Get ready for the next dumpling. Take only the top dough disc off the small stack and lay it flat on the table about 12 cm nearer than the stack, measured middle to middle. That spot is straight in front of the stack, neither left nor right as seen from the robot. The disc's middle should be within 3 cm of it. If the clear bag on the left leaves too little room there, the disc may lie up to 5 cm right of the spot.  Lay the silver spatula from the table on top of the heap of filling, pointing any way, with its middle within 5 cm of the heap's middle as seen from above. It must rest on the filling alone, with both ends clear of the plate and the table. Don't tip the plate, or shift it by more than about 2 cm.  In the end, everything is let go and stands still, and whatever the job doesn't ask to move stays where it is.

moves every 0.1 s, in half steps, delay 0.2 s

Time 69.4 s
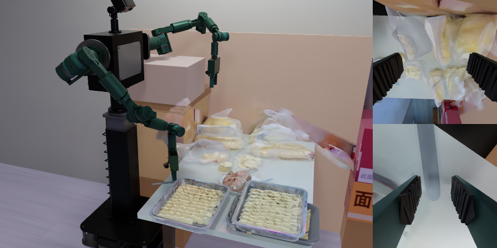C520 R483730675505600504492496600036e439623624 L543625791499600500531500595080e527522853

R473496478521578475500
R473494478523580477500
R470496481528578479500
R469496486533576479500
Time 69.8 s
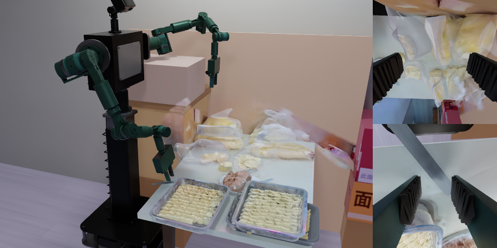C520 R478728671526596510545478586036e423635606 L543625791499600500531500595080e527522853

R467498485542572482500
R464498488550570484500
R463498486551570483506
R462498489553570483506
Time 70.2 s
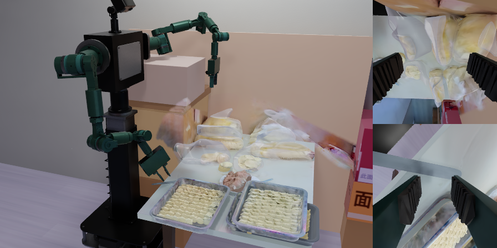C520 R472726668548586516578450537036e396643602 L543625791499600500531500595080e527522853

R460502491555566486500
R462502495559562487500
R465506498565556487500
R465510502571548489500
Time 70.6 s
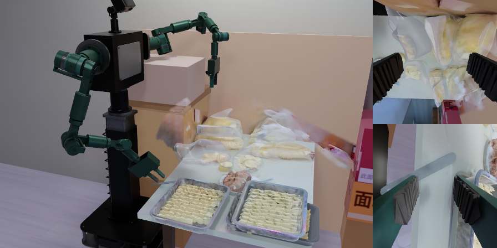C520 R465726666568571519573438470042e366643611 L543625791499600500531500595080e527522853

R467512504572546488500e466474576
R472510504574546488500
R474510505569542490500
R479512501562538490500
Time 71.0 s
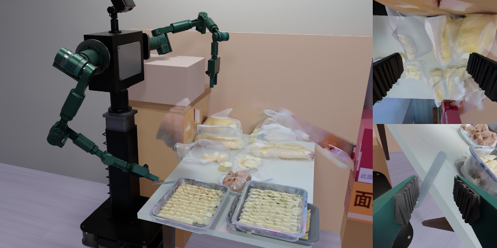C520 R459727667581554523550459423042e352637627 L543625791499600500531500595080e527522853

R487518500540526492500
R497522499519514495500
R502524499510506498500
R504522499
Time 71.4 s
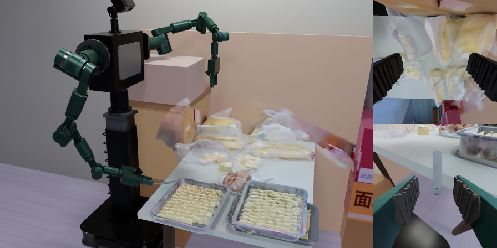C520 R453732668590538521523498403042e361639634 L543625791499600500531500595080e527522853

R502514499
R503506501
R502502499
Re505504490
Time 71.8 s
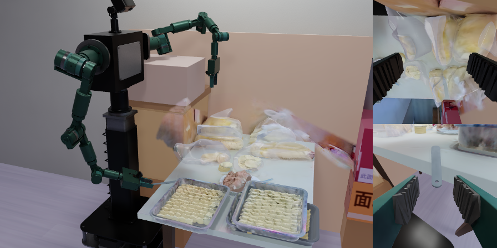C520 R453735668591537520521501402042e370641633 L543625791499600500531500595080e527522853

hold
hold
hold
hold
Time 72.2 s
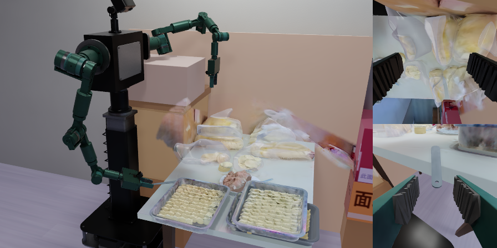C520 R453735668591537520521501402042e371642632 L543625791499600500531500595080e527522853

hold
hold
hold
R506498500
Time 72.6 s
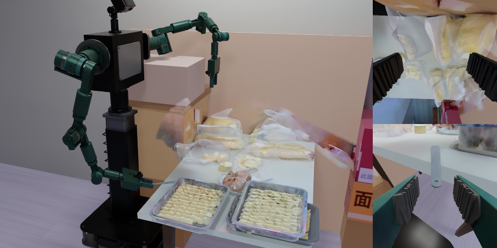C520 R453736668591537520521501402042e371642632 L543625791499600500531500595080e527522853

R510494498
R508494499
R506496498
hold
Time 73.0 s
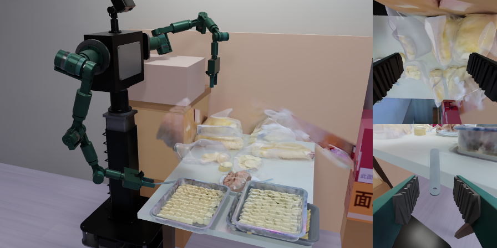C520 R456734668591536520521500402042e371642632 L543625791499600500531500595080e527522853

hold
hold
hold
R496502501
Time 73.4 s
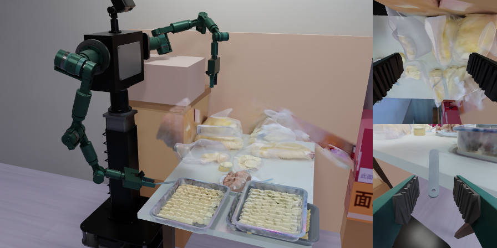C520 R456734668591536520521500402042e370642632 L543625791499600500531500595080e527522853

R492504503
R494502502500500500492
R498500501500500500492
R502500499500500500484
R500500500500500500484
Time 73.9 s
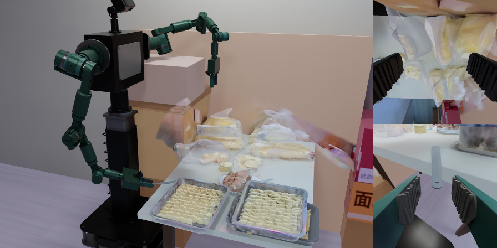C520 R454735668591537520521501402036e370642632 L543625791499600500531500595080e527522853

R500500500500500500484
R500500500500500500486
R500498500500500500489
R500500500500500500490
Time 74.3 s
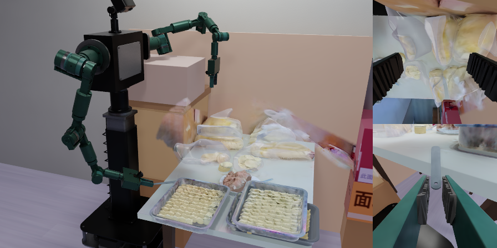C520 R454735668591537520521501402016e370642632 L543625791499600500531500595080e527522853

R500500500500500500495
R500500500500500500495
R500500500500500500494
hold
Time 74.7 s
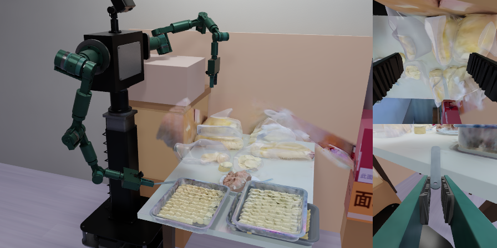C520 R455735668591537520521501402013e370642632 L543625791499600500531500595080e527522853

hold
hold
hold
R500500500500500500514
R500500500500500500514
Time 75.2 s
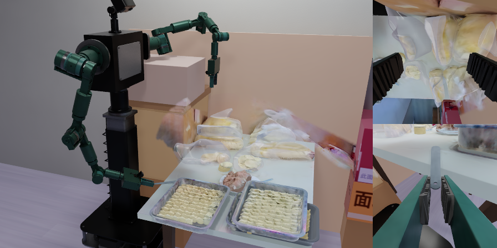C520 R455735668591537520521501402013e370642632 L543625791499600500531500595080e527522853

R500500500500500500508
hold
hold
hold
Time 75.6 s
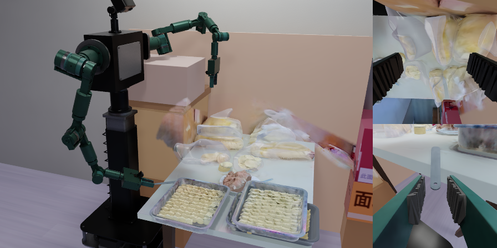C520 R455735668591537520521501402026e370642632 L543625791499600500531500595080e527522853

R504498500
R507496502
R505496502
R503498501
R502500499500500500492
R500500500500500500492
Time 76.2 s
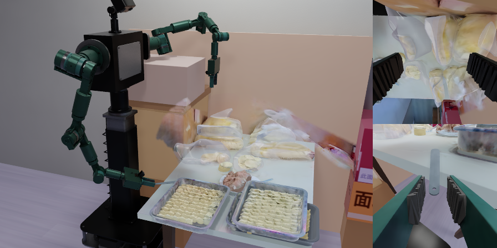C520 R456734668591537520521500402026e369641632 L543625791499600500531500595080e527522853

R500500500500500500486
R500500500500500500487
R500500500500500500490
R500500500500500500494
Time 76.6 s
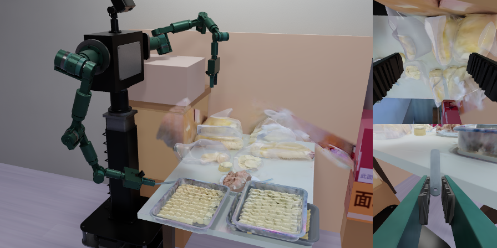C520 R456734668591537520521500402014e369641632 L543625791499600500531500595080e527522853

R500500500500500500494
R500500500500500500494
hold
hold
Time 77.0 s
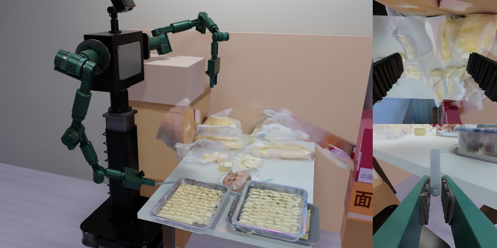C520 R456734668591537520521500402014e369641632 L543625791499600500531500595080e527522853

hold
R500490500
R500482500
R508464504495498504490
R517444506492496507490
R538428516486494514490
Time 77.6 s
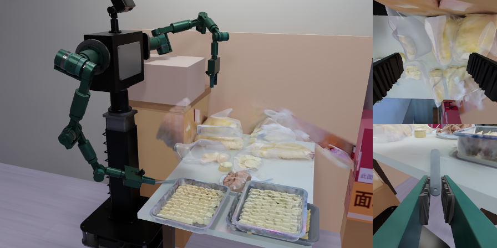C520 R457731668591537520522499402014e364640633 L543625791499600500531500595080e527522853

R560420523477490519490
R572414527473488520490
R577418529470488522490
R581434528457480511490
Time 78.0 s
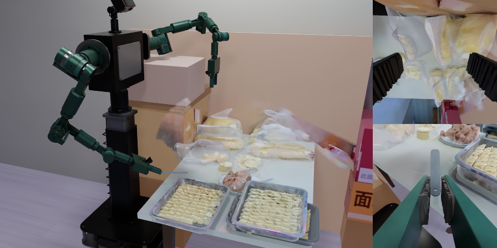C520 R467715672584550519528489405014e353636634 L543625791499600500531500595080e527522853

R584446525448472502490
R582462519435464492490
R578474516428456484490
R578474520428454484490
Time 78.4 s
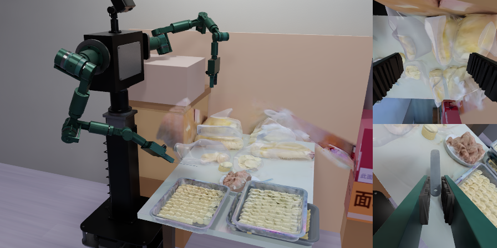C520 R484703677578562513546458421014e363637638 L543625791499600500531500595080e527522853

R577472523427454482490
R578472527427452482490e604516464
R578474531425452483490e618512455
R587474528429446479490
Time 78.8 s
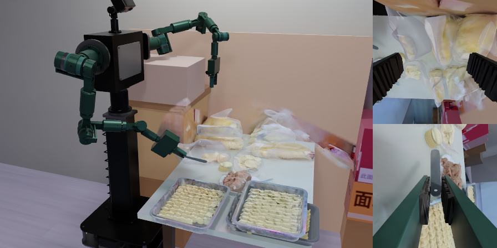C520 R501697682582557509557422475014e381640638 L543625791499600500531500595080e527522853

R593478526434440482490
R599480525439438486490
R601482527442436487490
R595484527451442488490
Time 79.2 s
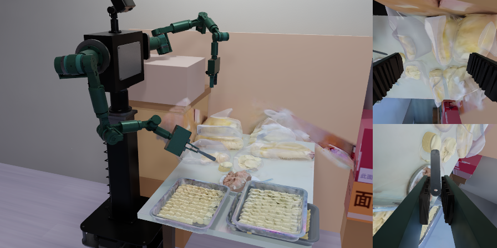C520 R519693688583553516542420543014e408639627 L543625791499600500531500595080e527522853

R588488530458448490490e641410482
R562502524472468493490e591430511
R542510515488486496490
R518512515496494500490
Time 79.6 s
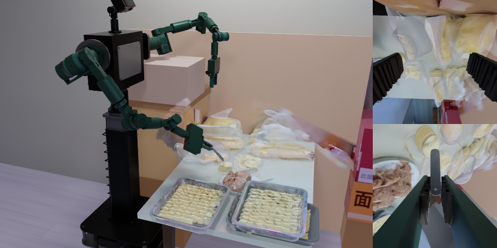C520 R536692694578555531512439578014e436627618 L543625791499600500531500595080e527522853

R505510507
R501502504
hold
hold
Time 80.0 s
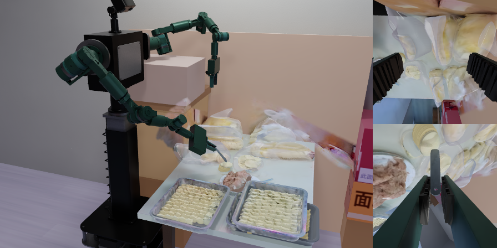C520 R541694696576556532506444583014e442621624 L543625791499600500531500595080e527522853

hold
Re478518510
Re456534520
Re450534531
R499504498e447530541
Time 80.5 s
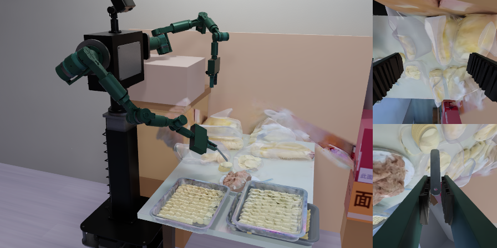C520 R542694696577556532505445583014e440623625 L543625791499600500531500595080e527522853

R496506500505504502490
R492506496510506503490
R490508497508504504490
R497506497
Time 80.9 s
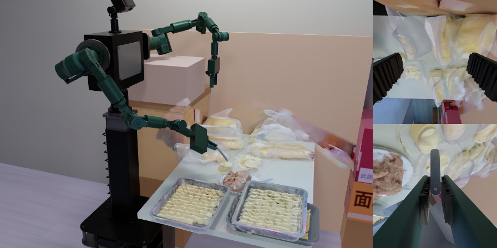C520 R543693697576556532504446584014e434626630 L543625791499600500531500595080e527522853

hold
R504500492
R502500495
hold
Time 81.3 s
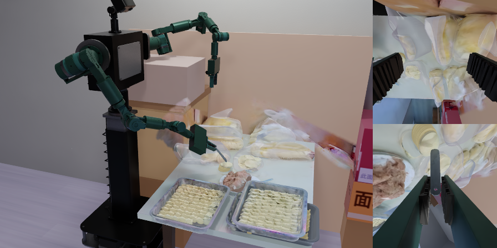C520 R542694697576556533506444583014e432627630 L543625791499600500531500595080e527522853

hold
hold
hold
R499502498
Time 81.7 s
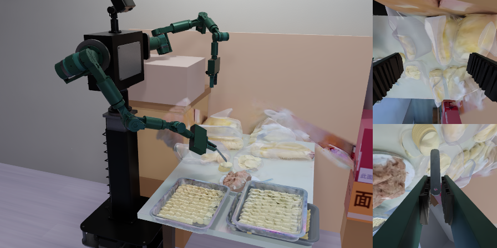C520 R542694696576556533506444583014e432628630 L543625791499600500531500595080e527522853

R499504498
R499504498
R500504500
R500504500
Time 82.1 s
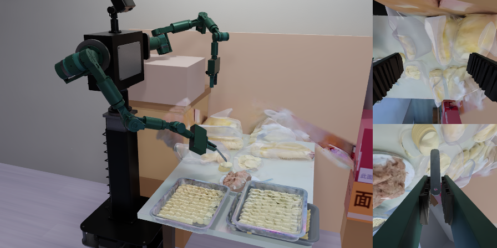C520 R542694696576556533506444583014e432628630 L543625791499600500531500595080e527522853

R499504498
R499504498
R499504498
R499504498
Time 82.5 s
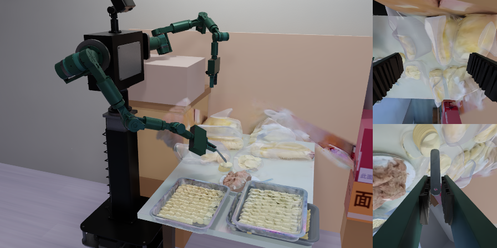C520 R542695696576556533506444582014e432628631 L543625791499600500531500595080e527522853

R499504498
R497504499
R497504499
R500504500
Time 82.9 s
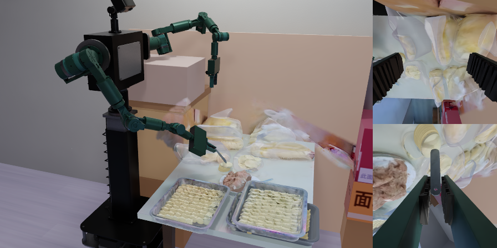C520 R541696696576556533506444583014e432628631 L543625791499600500531500595080e527522853

R500504500
R499504498
R500504500
R500504500
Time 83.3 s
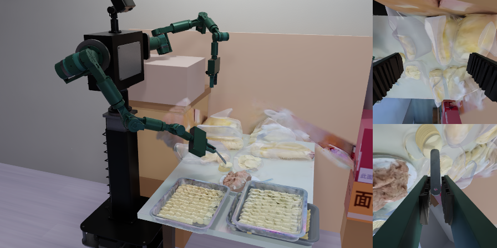C520 R541697696576556533506444583014e432628631 L543625791499600500531500595080e527522853

R500504500
R500506500
R500504500
R500500500
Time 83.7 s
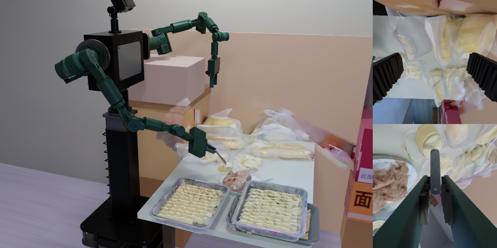C520 R541698696576556533506444583014e432628631 L543625791499600500531500595080e527522853

hold
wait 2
R500496500
R500490500
R509490497
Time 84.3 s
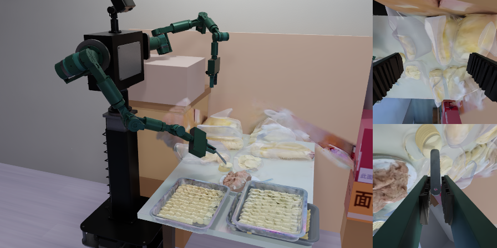C520 R541698696576556533506444582014e432627631 L543625791499600500531500595080e527522853

R518492491497498499490
R526496488
R528498490497498497490
R526498490
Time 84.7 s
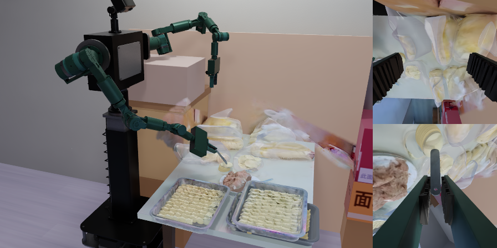C520 R543697695576557533506444583014e435626630 L543625791499600500531500595080e527522853

R523498492499498498490
R519498493
R517500494497498499490
R512502498
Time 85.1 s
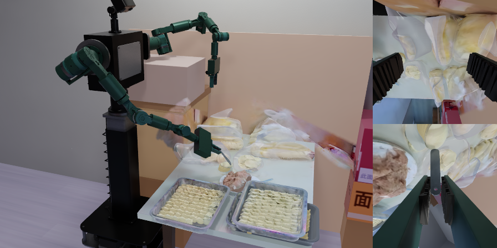C520 R548697692576556533504446584014e441620631 L543625791499600500531500595080e527522853

R511500500
R503504503
R498504505e497498516
R495504504e493504509
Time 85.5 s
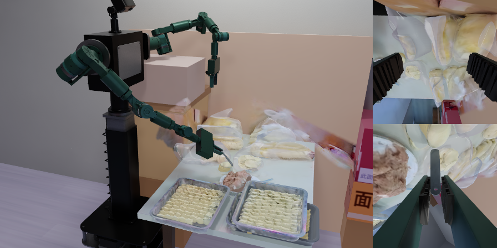C520 R551698691576556533503447584014e446615633 L543625791499600500531500595080e527522853

R497504503
R497502503
R495500504
R494500502
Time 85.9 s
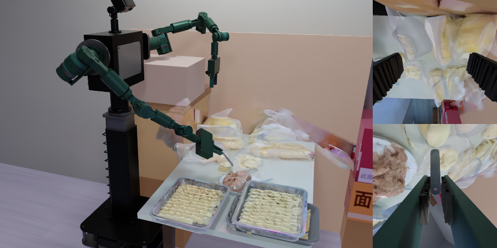C520 R550699692576556533503447585014e446614635 L543625791499600500531500595080e527522853

R496502501
hold
hold
hold
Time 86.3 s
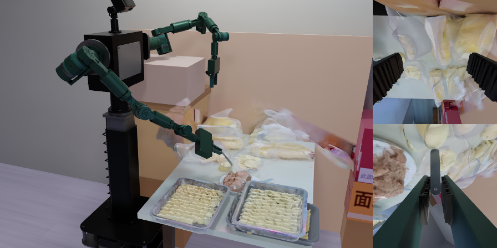C520 R549698693576556533503446584014e445616634 L543625791499600500531500595080e527522853

hold
R500496500
R501494502
R499496503501498497490
R498500501
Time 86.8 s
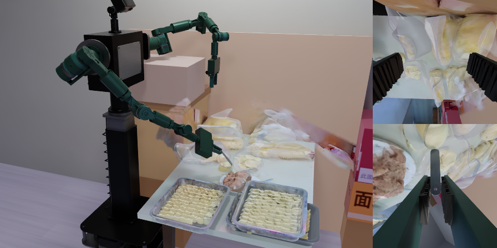C520 R550697694576555533502447584014e444616634 L543625791499600500531500595080e527522853

R498500501
R497498503
R495500504
R495502504
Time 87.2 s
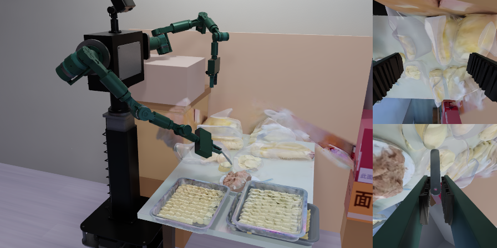C520 R549697694577554534501446584014e444617633 L543625791499600500531500595080e527522853

R494502502
R494500502
R494500502
R494502502
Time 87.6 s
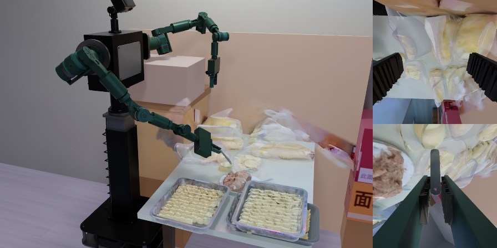C520 R548697695577555534501446584014e442618633 L543625791499600500531500595080e527522853

R494502500
R496500500
R498502501
R498500501
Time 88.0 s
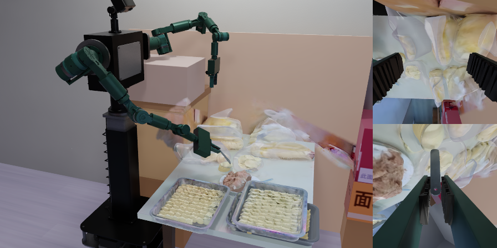C520 R547697695577554534501446584014e441620632 L543625791499600500531500595080e527522853

hold
hold
hold
hold
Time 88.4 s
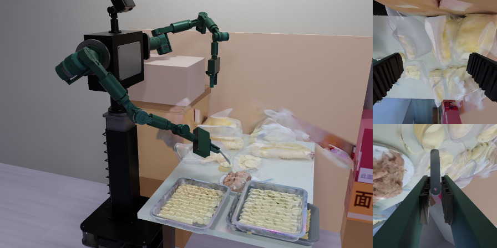C520 R547697695577555534501446584014e440621632 L543625791499600500531500595080e527522853

R500496500
R500492500
R511492494
R519496487501502502490
R517498489
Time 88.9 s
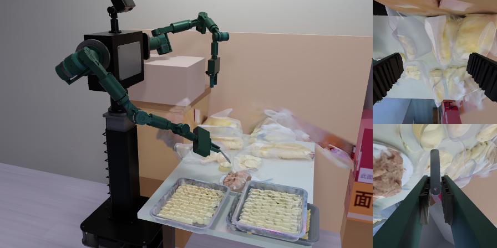C520 R547697695577555534501446584014e440621631 L543625791499600500531500595080e527522853

R514500493
R511502496
R511502496
R504502500
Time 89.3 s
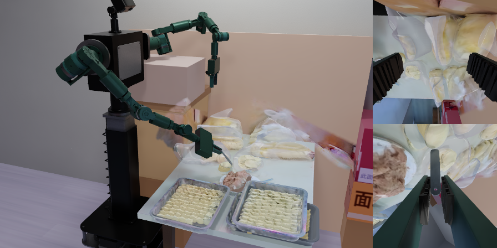C520 R549697692576556533502446584014e444617631 L543625791499600500531500595080e527522853

R498506505500502500490
R495506504
R495506504
R497504503e501498504
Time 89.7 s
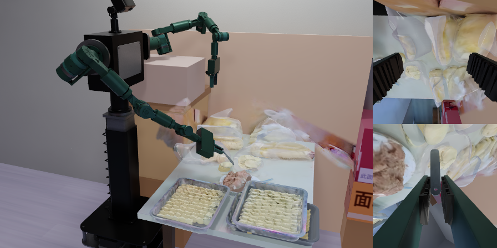C520 R552697692577555533502446584014e447613635 L543625791499600500531500595080e527522853

R497500503
R496498501
R495500504
R496502501502498499490e502500495
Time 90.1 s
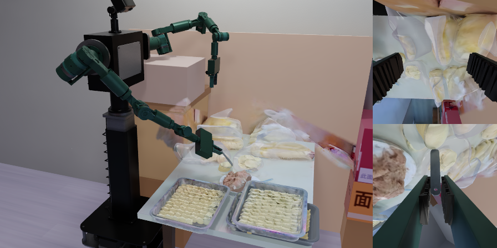C520 R550699693576556533503446584014e445614636 L543625791499600500531500595080e527522853

R496502501
R496502501
R496500501
R497498503
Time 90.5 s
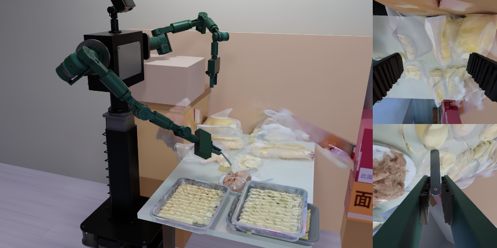C520 R549699694576555534503445583014e444616634 L543625791499600500531500595080e527522853

R494502502
R493500505
R493500505
R494500502
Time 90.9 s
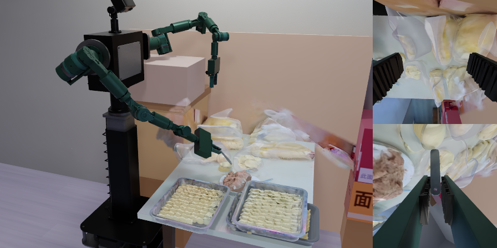C520 R549698695577554534502445583013e443617634 L543625791499600500531500595080e527522853

R494500502
R494502502
R496502501
hold
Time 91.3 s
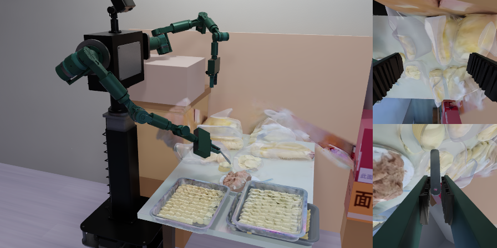C520 R547698695577554534502445583013e441620633 L543625791499600500531500595080e527522853

R498500501
hold
hold
hold
